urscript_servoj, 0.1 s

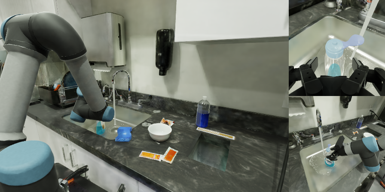R joints -164 -63 128 -203 -76 -12, 528 356 45, 63 43 -65, 57 -82 0, 70. Camera -90 -431 413, 80 53 -28, 55 -84 -1
servoj([-2.8548, -1.0945, 2.2264, -3.5469, -1.3321, -0.2060])
rq_move(45)

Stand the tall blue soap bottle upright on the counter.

servoj([-2.8508, -1.0710, 2.2104, -3.5547, -1.3341, -0.2033])
rq_move(98)
